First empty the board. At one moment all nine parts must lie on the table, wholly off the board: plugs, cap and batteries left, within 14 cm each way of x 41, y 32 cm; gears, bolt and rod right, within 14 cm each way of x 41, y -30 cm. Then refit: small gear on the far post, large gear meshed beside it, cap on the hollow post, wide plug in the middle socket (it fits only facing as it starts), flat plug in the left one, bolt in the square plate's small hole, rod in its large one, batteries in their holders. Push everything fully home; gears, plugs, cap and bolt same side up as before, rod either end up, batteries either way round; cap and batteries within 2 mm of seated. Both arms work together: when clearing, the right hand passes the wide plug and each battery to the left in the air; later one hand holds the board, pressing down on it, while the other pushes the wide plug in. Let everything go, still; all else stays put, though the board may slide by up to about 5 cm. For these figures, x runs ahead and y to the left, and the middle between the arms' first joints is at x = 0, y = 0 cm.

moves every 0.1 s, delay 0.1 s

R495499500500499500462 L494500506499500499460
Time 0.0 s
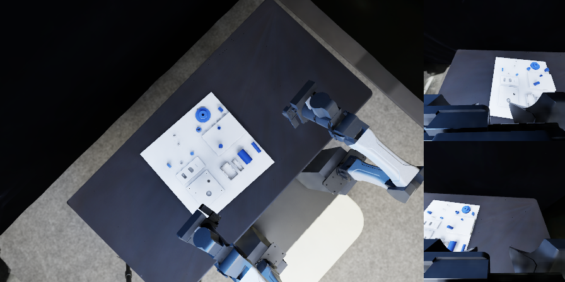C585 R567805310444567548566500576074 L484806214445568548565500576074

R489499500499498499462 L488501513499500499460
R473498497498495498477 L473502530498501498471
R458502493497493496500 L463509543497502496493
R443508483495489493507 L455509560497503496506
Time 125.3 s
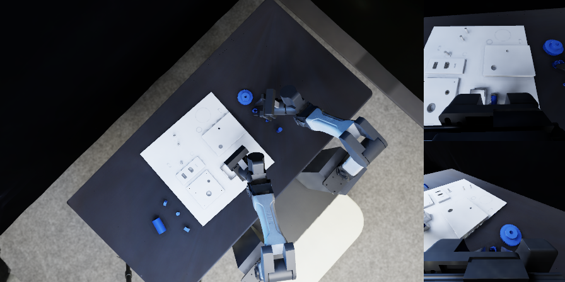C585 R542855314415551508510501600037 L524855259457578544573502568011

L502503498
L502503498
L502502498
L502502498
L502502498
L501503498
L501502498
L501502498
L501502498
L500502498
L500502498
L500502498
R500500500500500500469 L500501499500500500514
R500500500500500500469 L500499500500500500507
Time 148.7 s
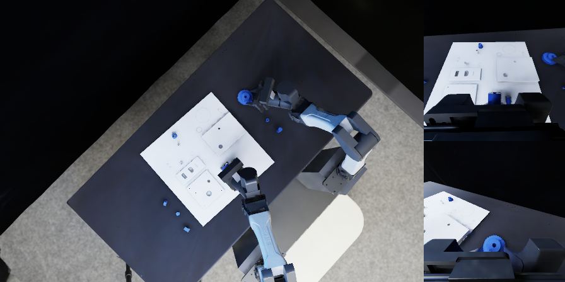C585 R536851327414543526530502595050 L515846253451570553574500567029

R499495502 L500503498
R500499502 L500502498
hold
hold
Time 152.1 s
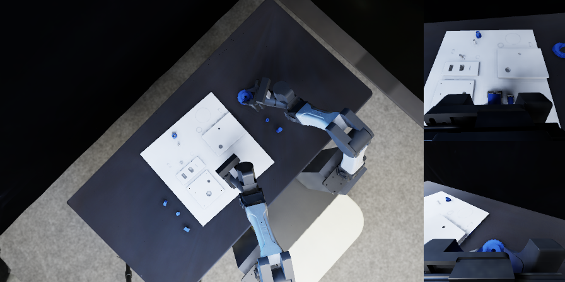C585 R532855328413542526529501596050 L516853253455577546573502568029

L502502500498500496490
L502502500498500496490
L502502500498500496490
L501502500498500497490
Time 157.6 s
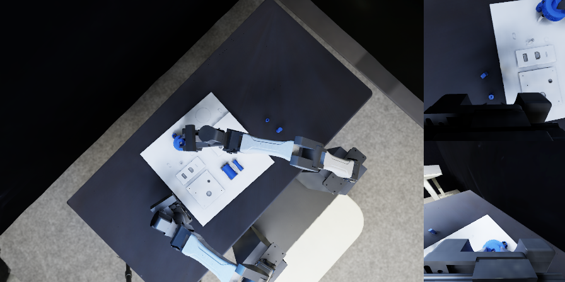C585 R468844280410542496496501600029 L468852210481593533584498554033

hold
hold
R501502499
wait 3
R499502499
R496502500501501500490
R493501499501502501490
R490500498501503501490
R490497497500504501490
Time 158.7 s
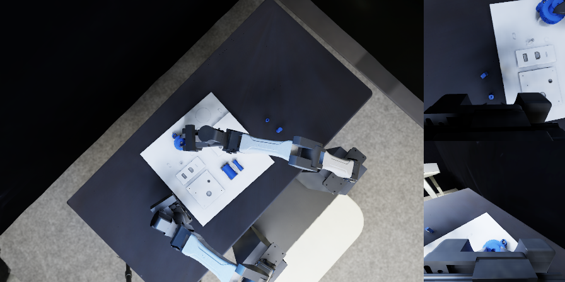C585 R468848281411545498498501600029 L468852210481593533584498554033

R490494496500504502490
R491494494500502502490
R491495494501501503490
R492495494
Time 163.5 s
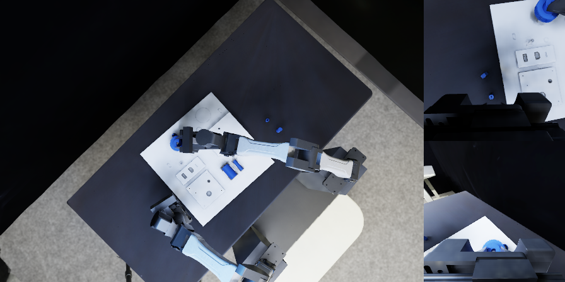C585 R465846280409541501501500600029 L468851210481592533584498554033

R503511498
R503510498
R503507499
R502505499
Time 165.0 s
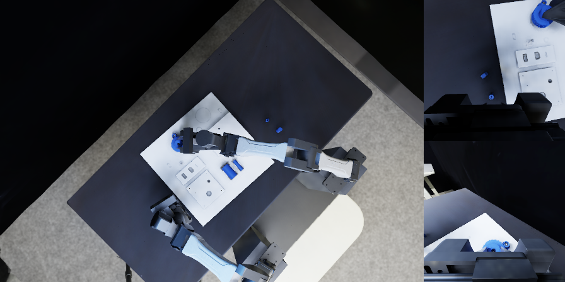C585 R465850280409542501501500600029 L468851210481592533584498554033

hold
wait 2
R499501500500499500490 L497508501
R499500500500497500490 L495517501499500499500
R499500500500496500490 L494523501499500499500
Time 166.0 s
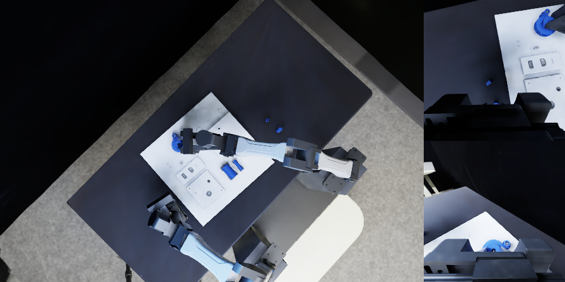C585 R465852279410543500500499600029 L463853212475590536584501554033

R498499500499497501490 L511524495496500493500
R498501500499497500490 L511523494497500493500
R498504500 L511523495497500494500
R498505500 L510520495497500495500
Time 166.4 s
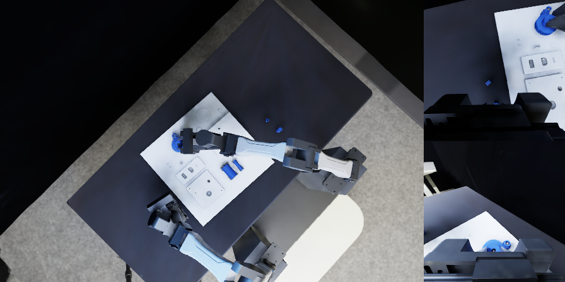C585 R465852279410543499499499600029 L463854212477591535584501554033

R498506500 L508513496498500496500
R499504500 L504506499
R499504500 L501502500
R499504500
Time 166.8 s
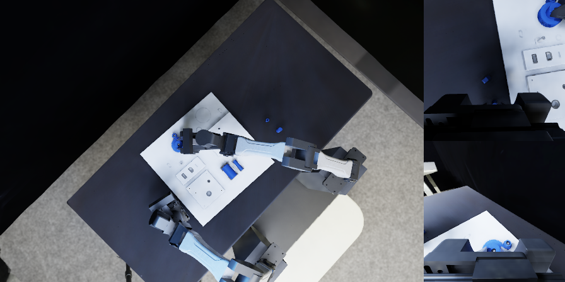C585 R465853279410543498498500600029 L465858210480592534584499554033

R499504500
R499504500
R499503500
R499503500
R499503500
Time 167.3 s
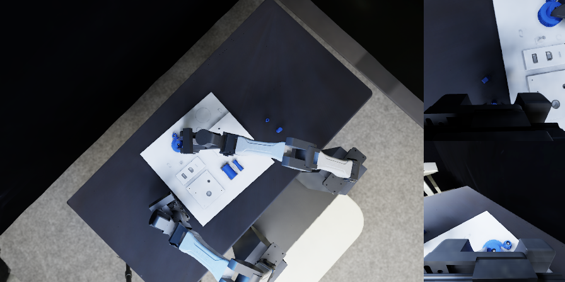C585 R465853279409542497497500600029 L465859210480592533584498554033

R500503500
R500503501
R500503501
R500503501
R500503501
R500501501 L500500500500500500479
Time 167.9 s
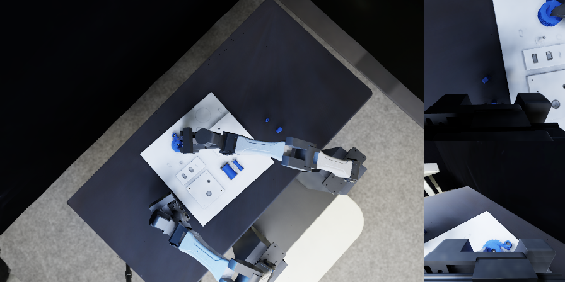C585 R465853279409542497497500600029 L465859210480592533584498554033

R500499500 L501500500500500500479
R500498500500501500514 L500499500500500500492
R500497501500501500511
R500494501500501500513 L500500500500500500494
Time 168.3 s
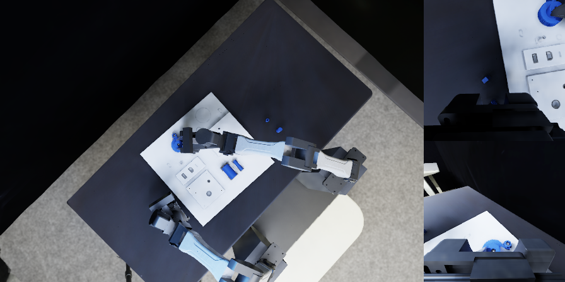C585 R465855279410543497497501600044 L465859210480592533584498554012

R500487501 L500499500500500500494
R500483501500501501505 L501500500500500500495
R500480502
R497468502501501503500 L496489503501501502500
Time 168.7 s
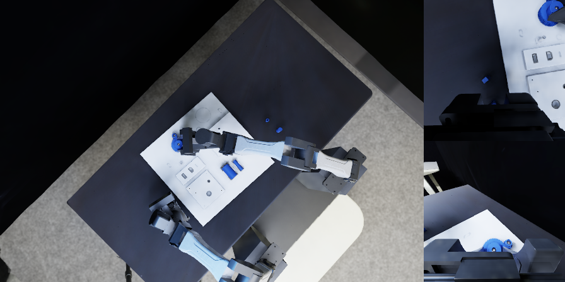C585 R465855279410544496496501600045 L465859210480592533584498554011

R495455503501501506500 L491478505502500504490
R494439503502502507500 L487460508503500506490
R494422503502502509500 L481442511505500509490
R511423504502502506500 L480439517505500509490
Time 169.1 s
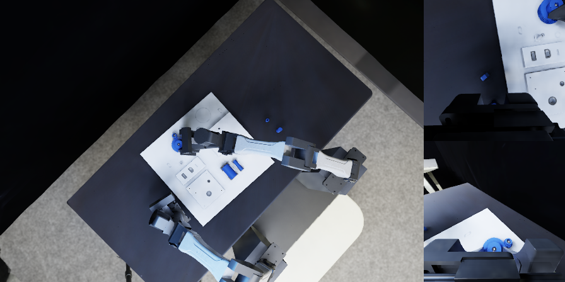C585 R466854279412548496496502600045 L466856210483593532584497554011

R528426504502503503500 L485443520504500507490
R550432507502506500487 L489459536503498505490
R564446512502508497487 L491472553502497504490
R572458521502511495500 L498482578502496503490
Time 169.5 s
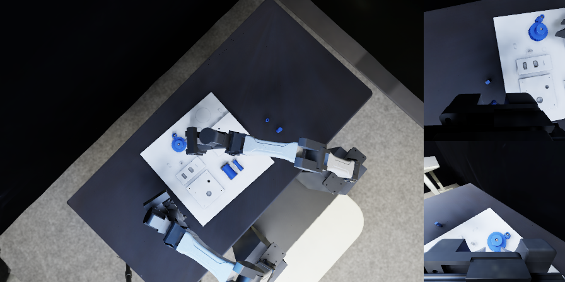C585 R479843277416553496497504600028 L462843218479592534584499554011

R574465529503513494500 L507492591502493501490
R576467532504514494500 L513495590501491501490
R576467533504515494500 L515495583501489501490
R578468533504515494500 L511498562501489501490
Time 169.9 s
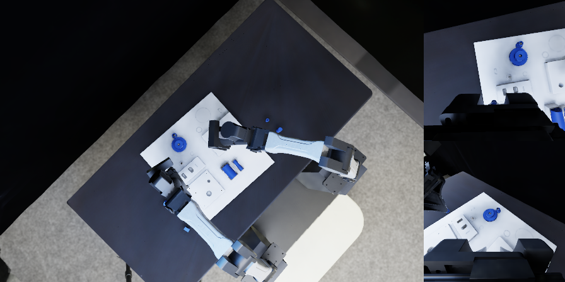C585 R504842284425566503509505600032 L468845247481593532584498555011

R579471534504515493500 L507502546501489502490
R582476534503514492500 L502506525501491502490
R583479533503514491500 L498508513501493502490
R582489530503513491500 L495502508502496503490
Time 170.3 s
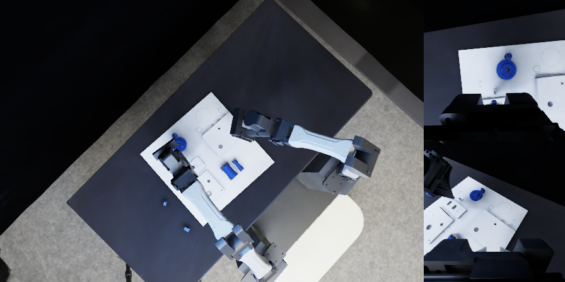C585 R531840294437577511524505597032 L470849257479593530580498560011

R580497527503512491500 L497499505501497502490
R564511521503509493500 L500500503
R547520517503506495500 L500500503
R526518509504503499500 L500500503
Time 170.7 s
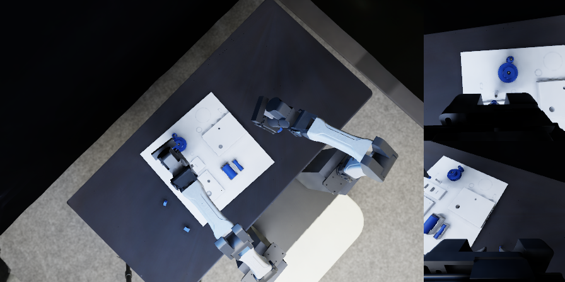C585 R552846301448584516535504594032 L469849257478593530579499562011

R514512506505502501500 L500500503
R508503503505501501500 L500500503
R508498502504501500500 L501498503
R507496503503502500500 L501497503
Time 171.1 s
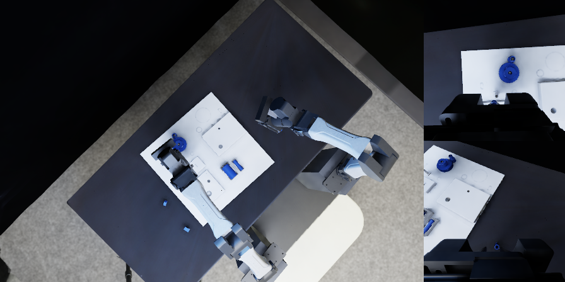C585 R554850302448584517535503594032 L469850257477593529578499563011

R507495503503502500500 L501497503
R507495503503502500500 L500497503
R507495503503502500500 L499497502
R506495503503502501500 L498497502
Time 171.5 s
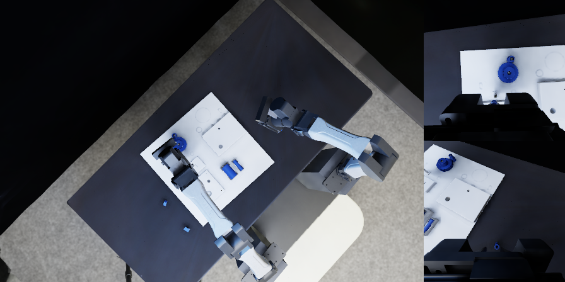C585 R555850302448584517535503594032 L470850257477593529578499563011

R504493503503501501500 L498497502
R501491503503501502500 L499497501
R499492503503500502500
R499496501
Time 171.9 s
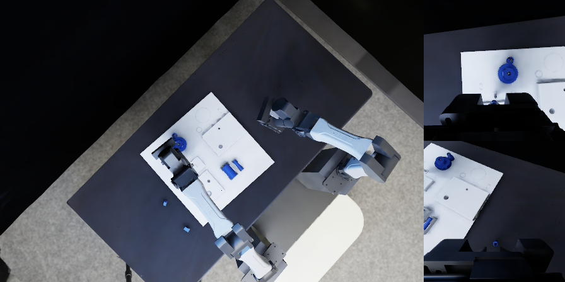C585 R556849302448583519536501593032 L469849258477593530578499563011

hold
hold
hold
hold
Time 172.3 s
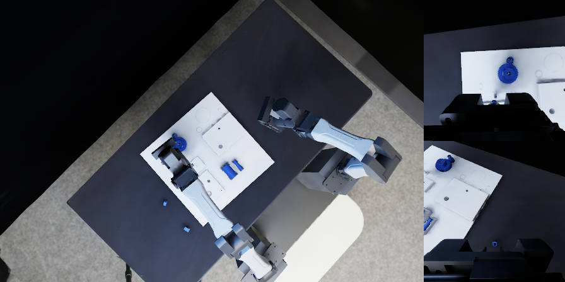C585 R556849302448583520536500593032 L469849258477593530578499563011

hold
R499508501499500499500 L499500502
R498515503 L498501504
R497520504 L498502505
R499525504498500498500 L500505505
R502522501497500497500 L502508503
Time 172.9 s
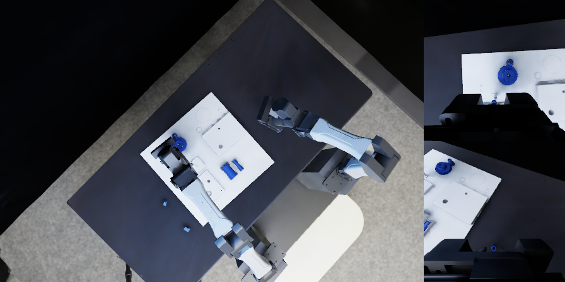C585 R554851304445581521536499593032 L468849259476592531578499563011

R503516500497500497500 L503509502
R502511499498500498500 L502507502
R502510499498500498500 L501506501
R503511499497500497500 L501506501
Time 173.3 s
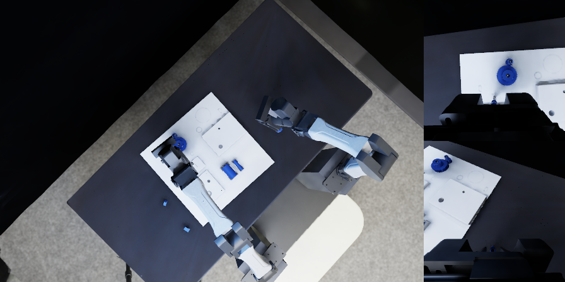C585 R554852305446581522536499593032 L469849259477592530578499562011

R502510499497500497500 L501506500
R502508499 L501506500
R500503499 L501506500
L501506500
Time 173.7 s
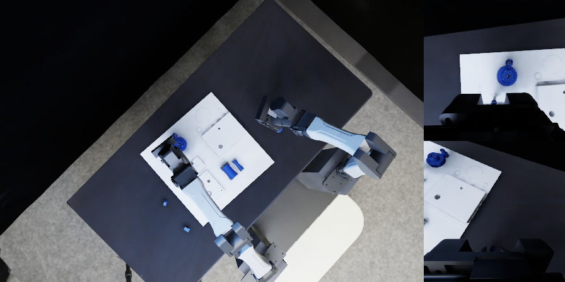C585 R555855304448583520536500593032 L469850260476592531578499562011

L501505499
R498499501 L501502499
R498498501
R498497501
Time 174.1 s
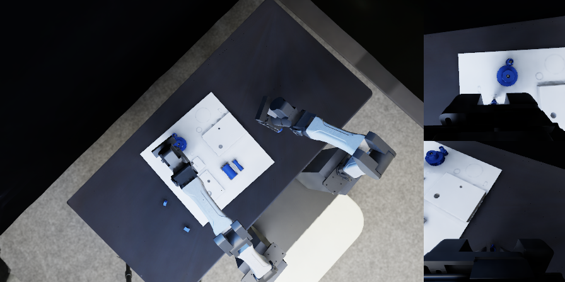C585 R555855304449583520536500593032 L469851260477593530578499563011

R497497501
R497497502
R497497502
R498497501
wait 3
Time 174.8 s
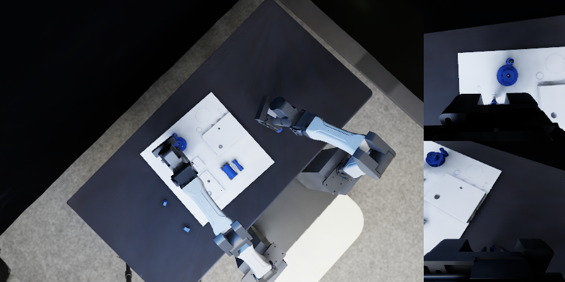C585 R555855304448583520536500593032 L469851259477593530578499563011

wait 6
L500498501
L500498501
L500498501
L500499501
L500500501
L500501501
L500502500
L500504500
L500504499
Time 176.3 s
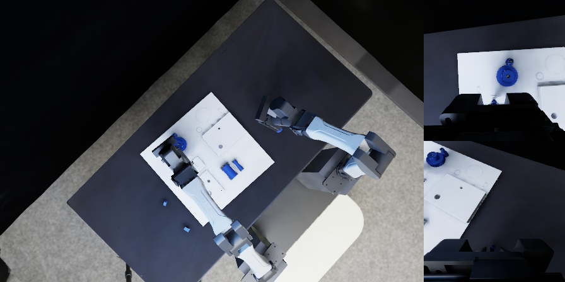C585 R555855304448583520536500593032 L469852260477593530578499562011

L500503500
L500504500
L500503500
L500503500
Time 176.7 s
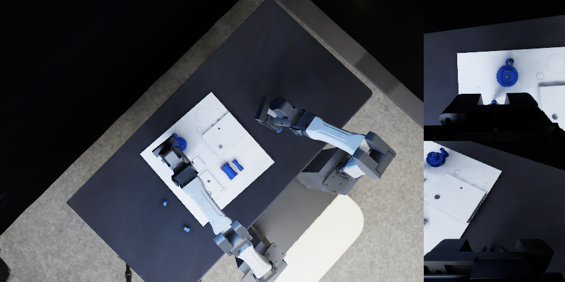C585 R555855304448583520536500593032 L469852260477592530578499562011

L500503500
L500503500
L500503500
L500503500
L500503500
L500503500
L500503499
L500503500
L500503500
L500503500
L500503500
L499503500
L499503500
L498502501
L498501501
L498499501
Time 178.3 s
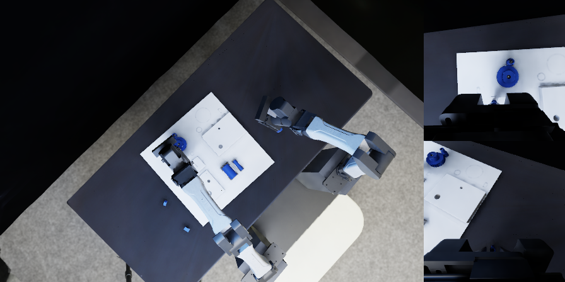C585 R555855304448583520536500593032 L469854260477593530578499563011

L498498501
L498497501
L499496501
L499496501
L498496501
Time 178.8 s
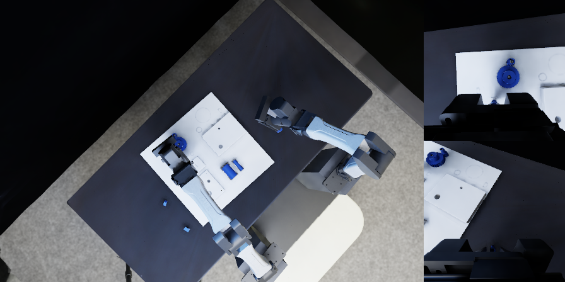C585 R555855304448583520536500593032 L469854260477593529578500563011

L499496501
L499496501
L499496501
L499496501
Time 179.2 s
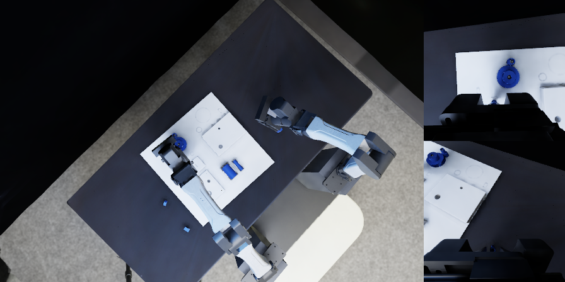C585 R555855304448583520536500593032 L469854260477593529578500563011

L499497501
L499498501
L499498501
L499498501
L499498501
L499498501
L499498500
L499498500
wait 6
L500502500
L500505500
L501505500
L501505499
L501505499
L501505499
L501505499
L501505499
L500504499
L501503499
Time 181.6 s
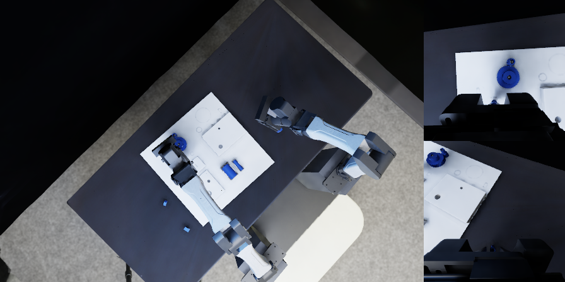C585 R555855304448583520536500593032 L469854260477593530578499563011

L501503499
L501503499
L500503499
L500503499
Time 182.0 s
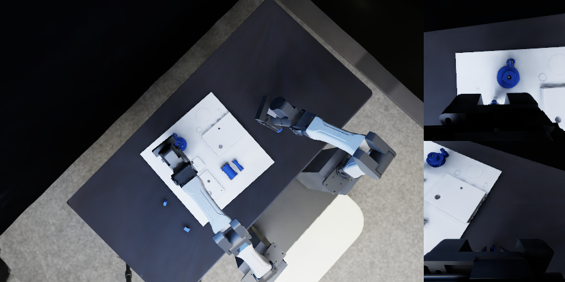C585 R555855304448583520536500593032 L469854260477593530578499563011

L501503499
L501503499
L501503499
L501503499
L500503499
R500500500500500500479 L500500499
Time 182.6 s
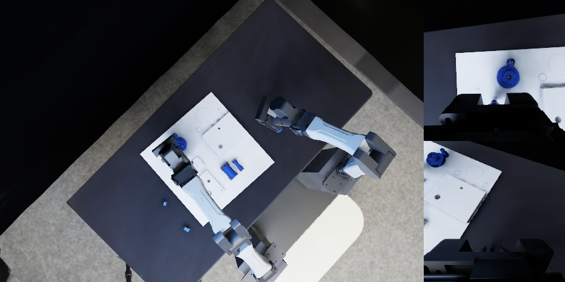C585 R555855304448583520536500593032 L469854260477592530578499563011

R500500500500500500479 L500498500
R500500500500500500492 L500497501500500500514
R500501501 L500496501500500500511
R500501501500500500495 L500494500500500500515
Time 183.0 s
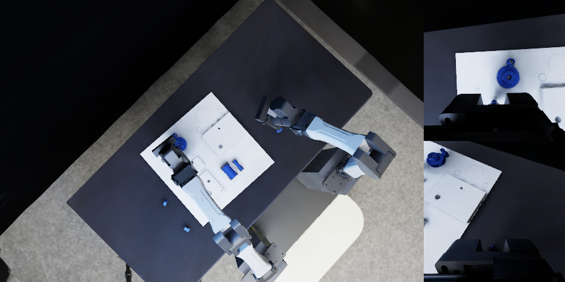C585 R555855304448583520536500593011 L469854261476592530578499563018

R500501500500500500495 L501492499
L501488499
L500485499
R495489503502500502500 L496474505502500502500
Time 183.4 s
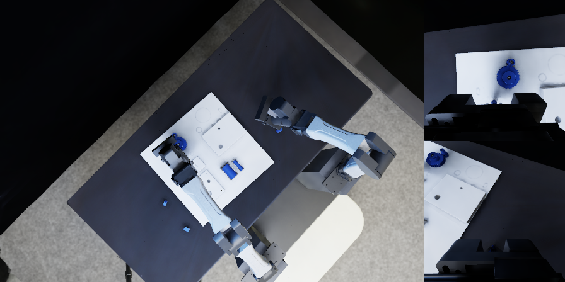C585 R555855304448583520536500593010 L469854260477593530578499563026

R491478506503500504500 L491465511505500504500
R486455510505500507500 L492461509504500503500
R483438512507500509500 L496463503
R487442504504500505500 L502475486497506498500
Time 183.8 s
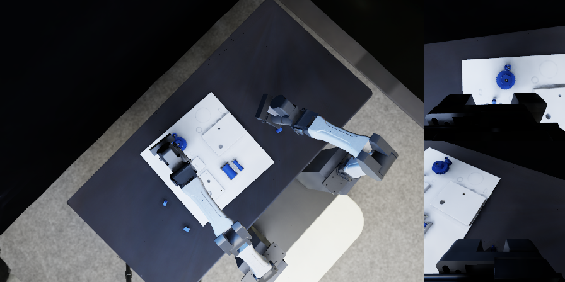C585 R552844306445580522536499593010 L467843263474591533578499563026

R493455496501499501500 L507488469493511495500
R491482481497497496500 L495492451493526496500
R485499470496496493500 L480489438496539497500
R466505459497493495500 L465487422498554499500
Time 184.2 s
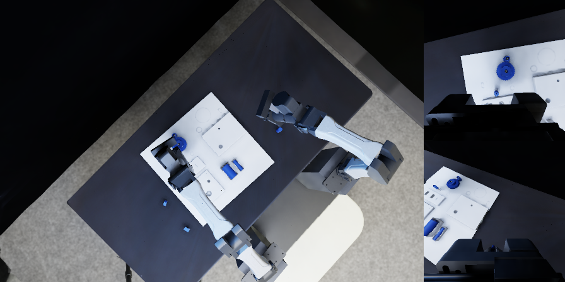C585 R549832302444580519532500595010 L467844251486595529588499547026

R453508455498492496500 L459488415500566500500
R445511448499492496500 L468500426502565501500
R442511444499492496500 L474510444505561503500
R441511439500492497500 L486515473505544504500
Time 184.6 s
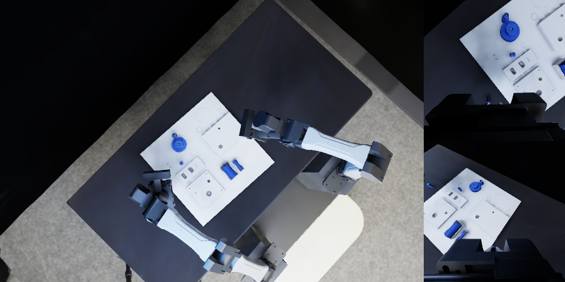C585 R531831284442581510517501598010 L453845223505595531600496495026

R441511438500492497500 L500519490503529501500
R444512436500492497500 L506513500502516499500
R444513436500491497500 L505505502502508498500
R450520439501492496500 L505501501501504498500
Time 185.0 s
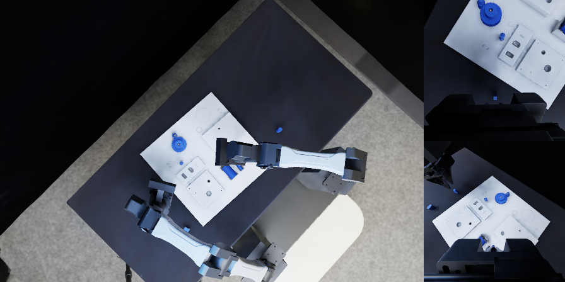C585 R510831262441580501503501600010 L452850220510594531596498473026

R455528442501492495500 L505500500500503498500
R470541457501494495500 L505500500500502498500
R482550471502497495500 L506500499500501497500
R493547487502499495500 L506500499
